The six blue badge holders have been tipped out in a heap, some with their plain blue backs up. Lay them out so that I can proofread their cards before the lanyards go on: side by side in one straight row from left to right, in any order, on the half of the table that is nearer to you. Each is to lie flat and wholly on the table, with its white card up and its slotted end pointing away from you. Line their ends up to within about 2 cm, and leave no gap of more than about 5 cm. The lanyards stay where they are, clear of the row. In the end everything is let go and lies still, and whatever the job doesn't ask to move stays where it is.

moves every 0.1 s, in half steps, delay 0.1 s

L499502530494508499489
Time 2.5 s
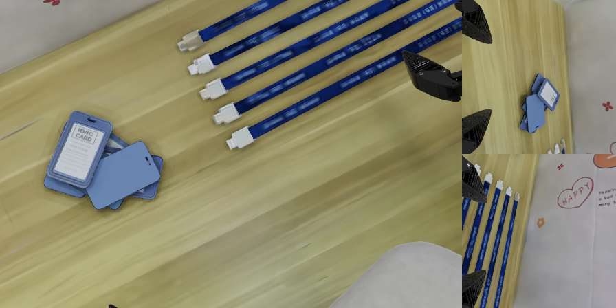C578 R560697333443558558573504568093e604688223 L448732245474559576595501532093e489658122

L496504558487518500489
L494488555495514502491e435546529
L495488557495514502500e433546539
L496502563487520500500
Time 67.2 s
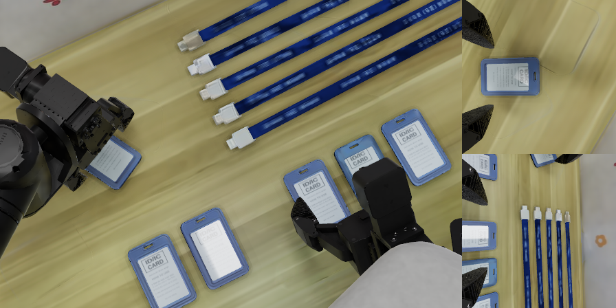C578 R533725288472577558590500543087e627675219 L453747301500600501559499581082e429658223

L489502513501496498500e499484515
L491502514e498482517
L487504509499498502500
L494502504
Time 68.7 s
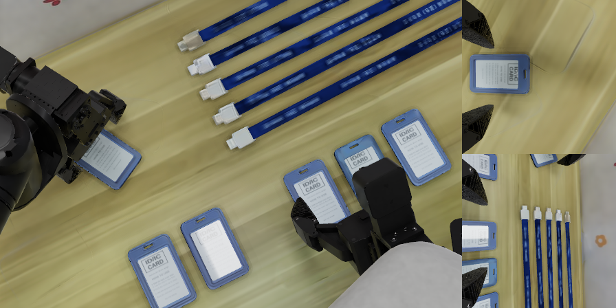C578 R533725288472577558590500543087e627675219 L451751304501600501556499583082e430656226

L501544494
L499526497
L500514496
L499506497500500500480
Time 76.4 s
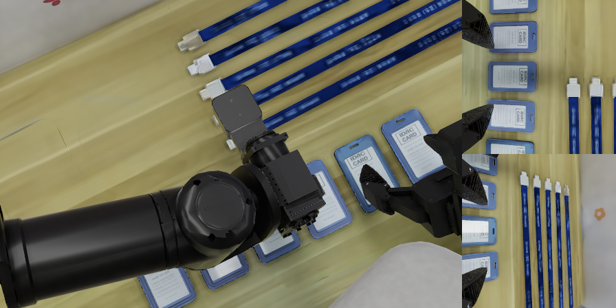C578 R555725299472577558590500543087e648653226 L514735276500600500590500544081e439644243

hold
hold
hold
hold
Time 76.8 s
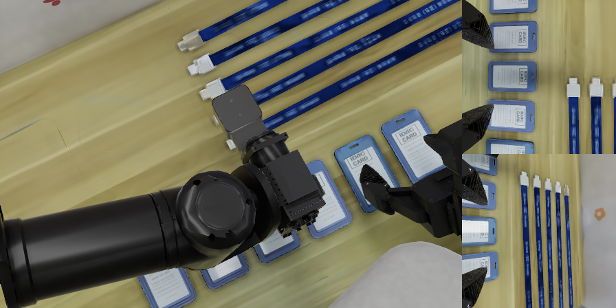C578 R555725299472577558590500543087e648653226 L514735276500600500590500544081e439644243

done
